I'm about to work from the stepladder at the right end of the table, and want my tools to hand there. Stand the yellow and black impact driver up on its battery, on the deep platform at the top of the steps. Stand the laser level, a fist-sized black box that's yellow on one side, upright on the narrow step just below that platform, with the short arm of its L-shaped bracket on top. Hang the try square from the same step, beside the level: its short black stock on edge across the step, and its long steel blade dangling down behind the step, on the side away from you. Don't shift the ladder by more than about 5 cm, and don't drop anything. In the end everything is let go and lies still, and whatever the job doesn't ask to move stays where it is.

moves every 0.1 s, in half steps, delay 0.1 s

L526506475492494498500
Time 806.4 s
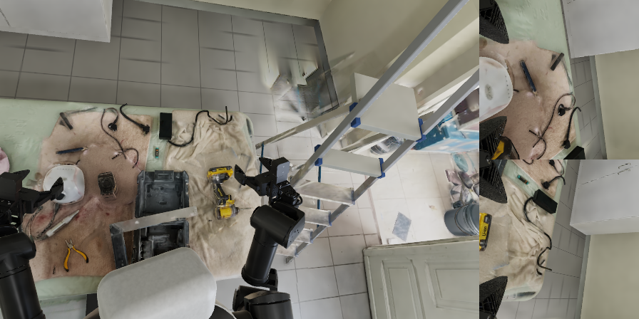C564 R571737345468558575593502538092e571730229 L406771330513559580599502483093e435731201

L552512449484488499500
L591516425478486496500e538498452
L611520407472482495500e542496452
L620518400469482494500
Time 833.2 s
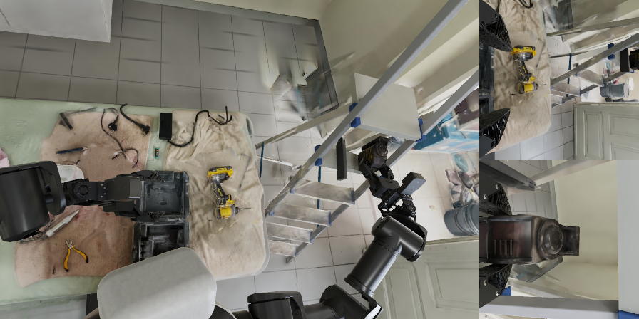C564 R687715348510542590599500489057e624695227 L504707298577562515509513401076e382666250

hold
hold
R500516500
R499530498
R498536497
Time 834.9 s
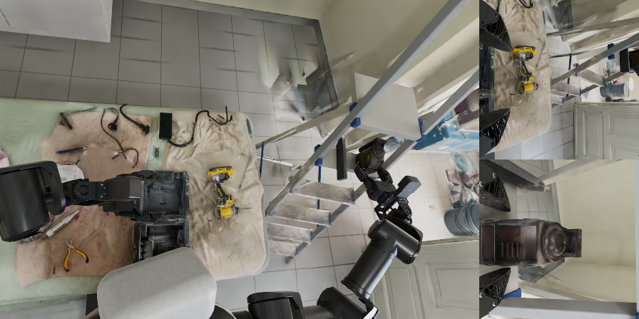C564 R686718342510543590599501489074e622698221 L504707298577562515509513401076e382666250

R491442378
R487438368
R481440370499500496500
R444480398491494494500
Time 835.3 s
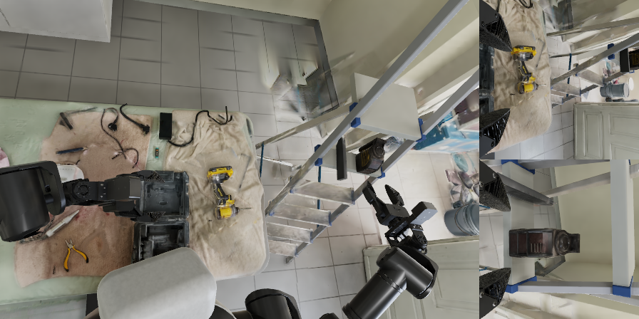C564 R682708321509543590599501489074e619700207 L504707298577562515509513401076e382666250

R409516424484488494500e459524436
R383550464482484495500e458530456
R383562493484486494500
R375576501479482495500
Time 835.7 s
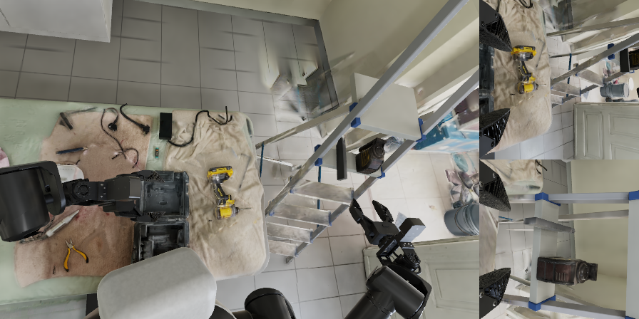C564 R661715308503553585600497499074e611705194 L504707298577562515509513401076e382666250

R375578501479482495500
R376578503479484495500
R375578506481484496500
R373576510481482496500
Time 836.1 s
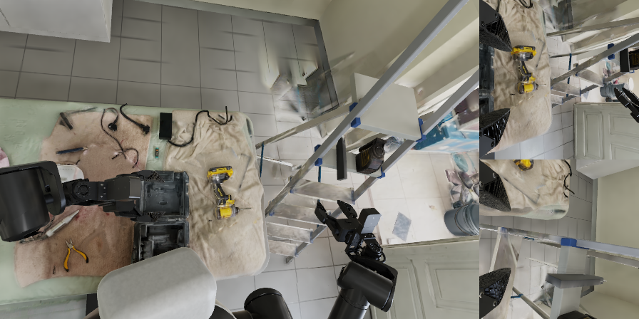C564 R636730309496564577599494511074e607707191 L504707298577562515509513401076e382666250

R373578510478482496500
R373576513479482495505e497518527
R373570517482482495505e496524539
R369570522483482497508
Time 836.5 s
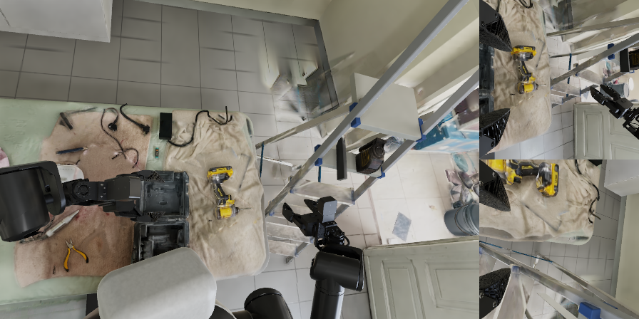C564 R615745311491574566598493521076e606709194 L504707298577562515509513401076e382666250

R372568523483480497505
R371568524482480498507
R374568526481482496505
R373568527483482497507
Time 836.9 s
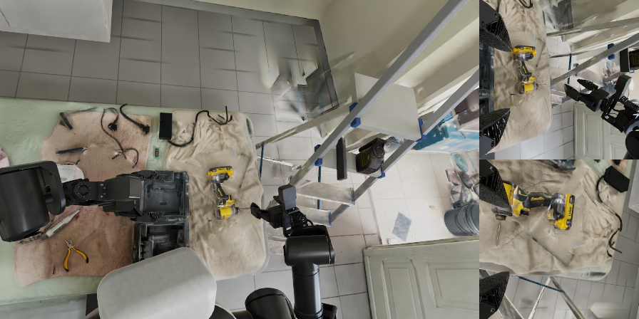C564 R586762315485584552594495535085e605715209 L504707298577562515509513401076e382666250

R374568529483482497505
R395556521486486497505
R428542518488490496500
R467520513493496497500
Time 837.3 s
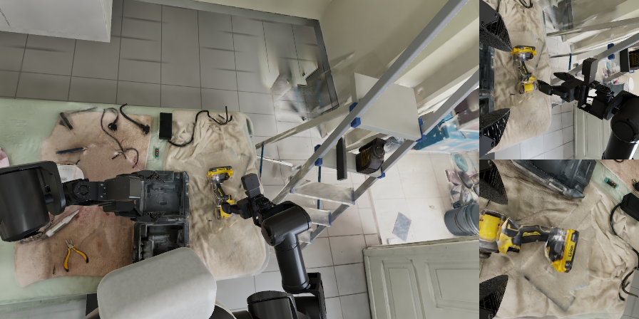C564 R565774319482589542590498544091e604717224 L504707298577562515509513401076e382666250

R491506504
R504500502
hold
hold
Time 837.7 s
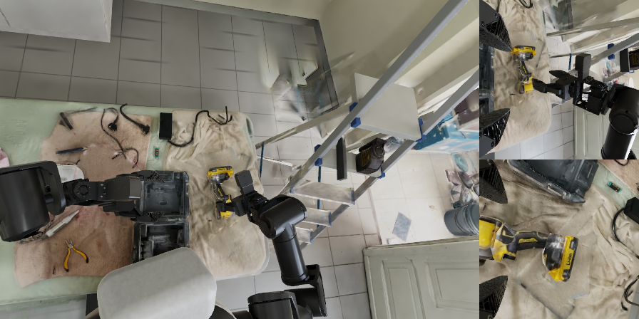C564 R564775320482590541589498545091e603717228 L504707298577562515509513401076e382666250

R496528512499500496495
R490560521498500494495
R484592526495500493488
R483608531494502492490
R482594527495502493492
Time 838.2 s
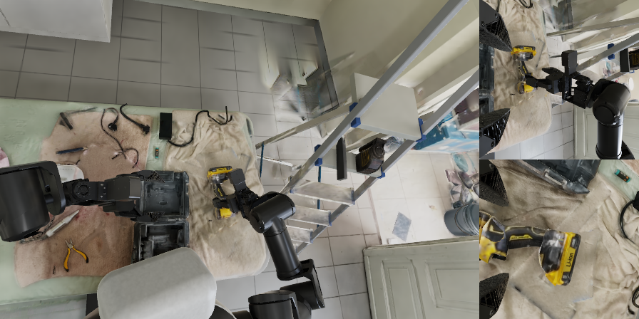C564 R562791326487591540590494543081e601718232 L504707298577562515509513401076e382666250

R483570521e487500531
R491552518e497496527
R499546516
R498526508
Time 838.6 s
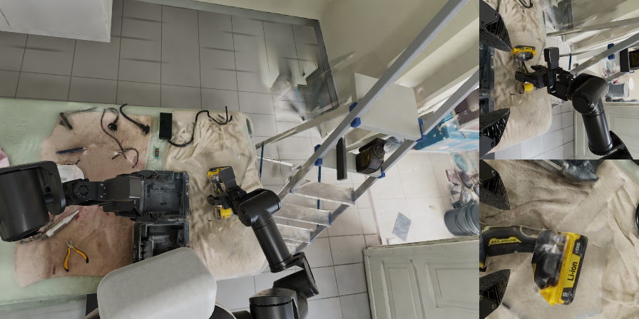C564 R560803330488591539590493543078e598719237 L504707298577562515509513401076e382666250

R497508502
hold
hold
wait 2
R498500501500500500460
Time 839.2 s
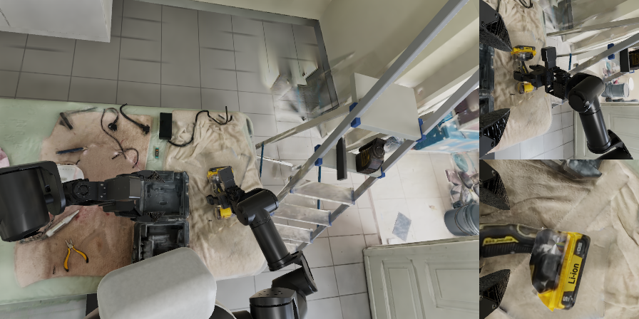C564 R559804330488591539590493543078e598719238 L504707298577562515509513401076e382666250

R500500500500500500460
R500500500500500500460
R504500502500500500460
R504500502500500500460
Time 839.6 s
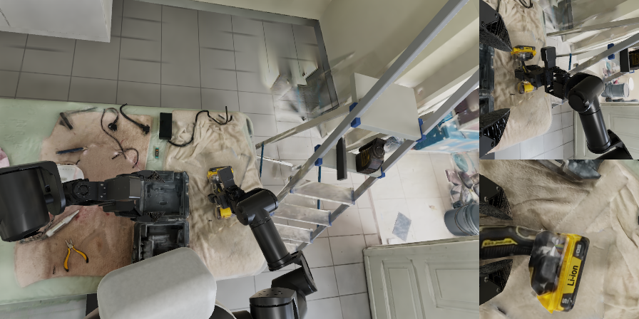C564 R559804330488591539590494544053e598719238 L504707298577562515509513401076e382666250

R503500501499500498460
R503474501
R503446501
R501408509506498501490
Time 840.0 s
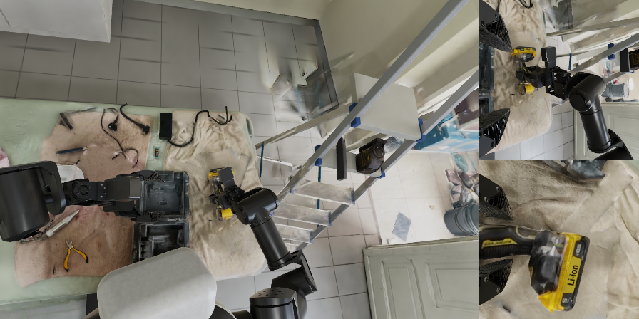C564 R560802327490593534590494544052e599718238 L504707298577562515509513401076e382666250

R498376526512496504490
R523372523525486497490
R545380513536476492490
R561400497540468487490
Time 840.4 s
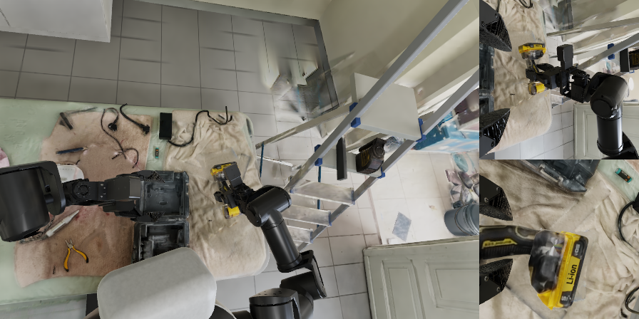C564 R564780329487588546585486551052e609710233 L504707298577562515509513401076e382666250

R564416487539466486490
R569414484533464477490
R575408485530464472490
R574396495527462469490
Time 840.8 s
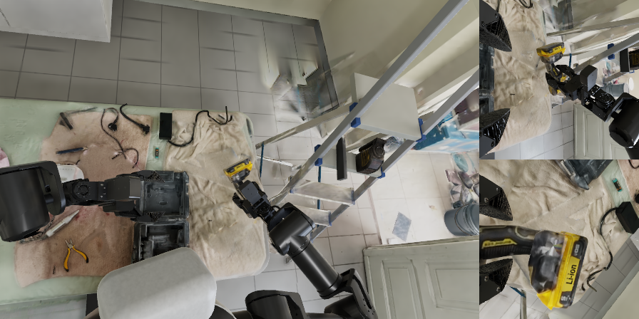C564 R579764325485577562567462564052e627689217 L504707298577562515509513401076e382666250

R575392497525464466490
R577390495524466464490
R578386497523466462490
R582384499522468461490
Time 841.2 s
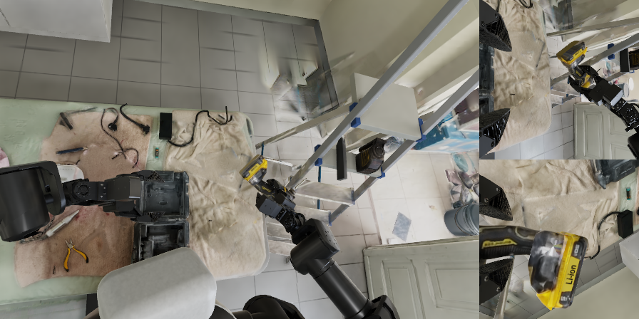C564 R594745323485572568535440571052e630674202 L504707298577562515509513401076e382666250

R583382504523470460490
R586382504522470458490
R590384504520472459490
R591382505520474459490
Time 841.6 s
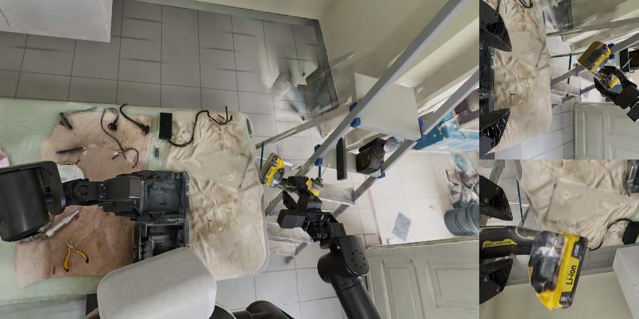C564 R609725321487567573499426567052e627668189 L504707298577562515509513401076e382666250

R592380507521474456490
R589380509521474456490
R588382512519474458490
R588384515519476458490e511496519
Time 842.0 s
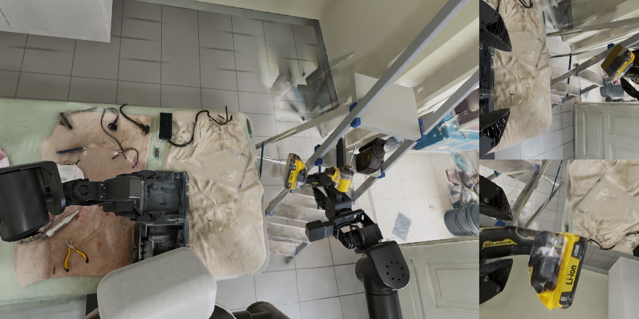C564 R626706321490563577461426555052e627665187 L504707298577562515509513401076e382666250

R587384517520476459490e513496530
R584380523522476458490
R581376526524478457490
R577380527522478458490
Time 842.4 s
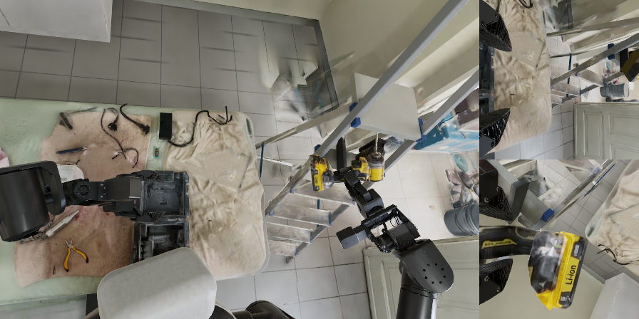C564 R642689323494558581430440538052e630663194 L504707298577562515509513401076e382666250

R575382528523478460490
R573384532523478460490
R572384533524478457490
R566386539524478457490
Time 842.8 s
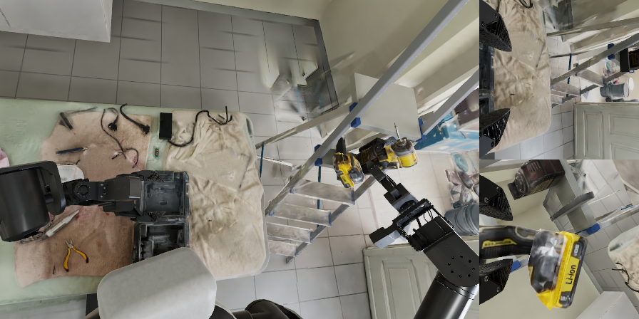C564 R658674327496552585409464519052e633659204 L504707298577562515509513401076e382666250

R562388540524480457490
R557394541524480454490
R559400540523478452490
R561406538520478455490
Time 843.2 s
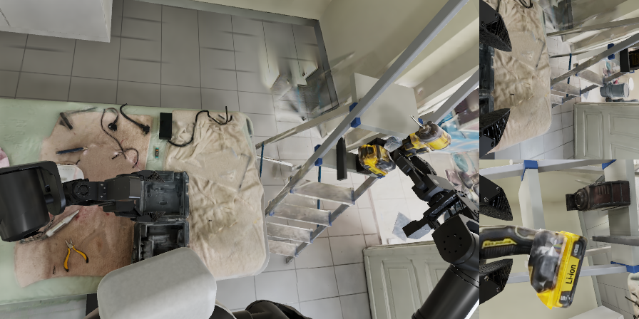C564 R672657334498542591400494501052e634655212 L504707298577562515509513401076e382666250

R561410538520480455490
R549422532517484461490
R536436524514486471490
R516456513511492485490
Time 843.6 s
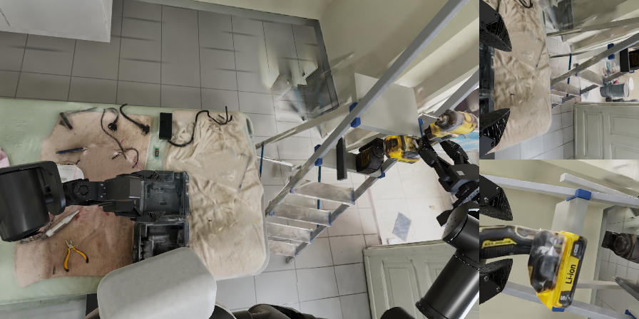C564 R684646340497536593403522489052e635652217 L504707298577562515509513401076e382666250

R502468506509498496490
R495474503506498498490
R493474505506498498490
R493472505506498498490
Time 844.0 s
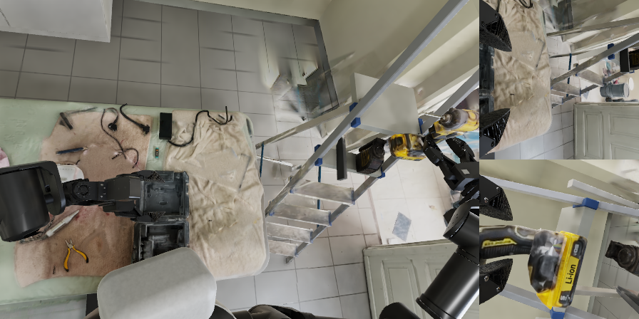C564 R685646340498536593403523489052e635651219 L504707298577562515509513401076e382666250

R492472503506498498490
R494480502
R497488502
R497492502
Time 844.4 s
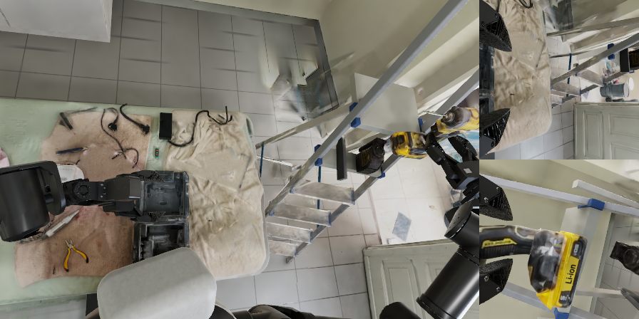C564 R684643340497534594404524489052e635651219 L504707298577562515509513401076e382666250

R498494501
hold
hold
hold
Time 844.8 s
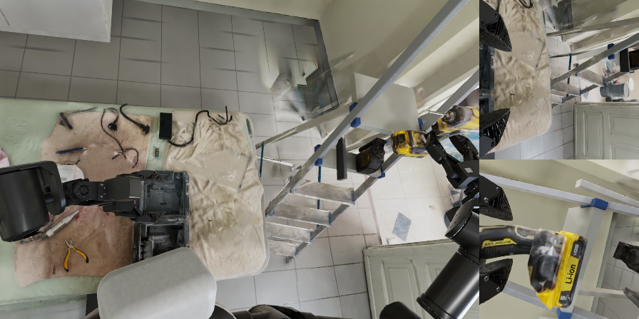C564 R684642340497533594404524489052e635651221 L504707298577562515509513401076e382666250

hold
R499504527
R497506553
R493510585
R493510602502500499490
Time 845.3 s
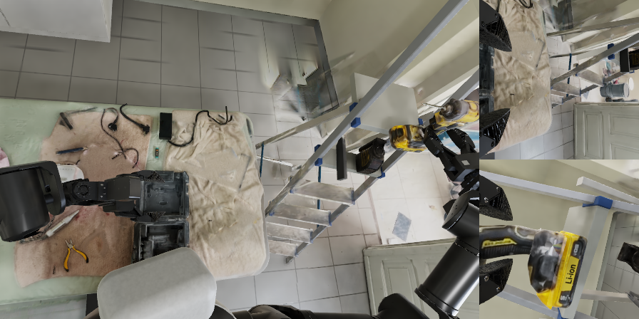C564 R684643350497533594404524489052e634650229 L504707298577562515509513401076e382666250

R493512609
R493512609
R495518574
R496522539
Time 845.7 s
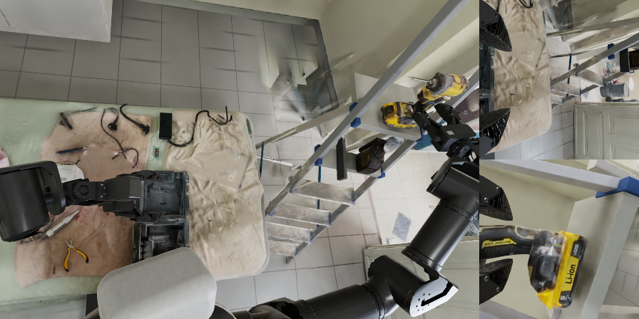C564 R682646371497533595404525488051e630649246 L504707298577562515509513401076e382666250

R505528511
R506532501
R497522499
R496518501
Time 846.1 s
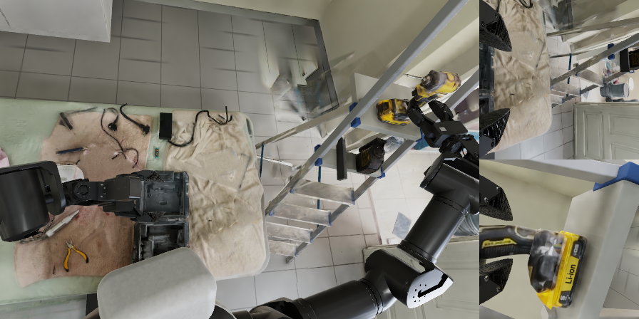C564 R683650372498532595403524490051e629649248 L504707298577562515509513401076e382666250

R497512502499500498523
R498510501499500498523
R497512499497500499520
R502524496493502500509
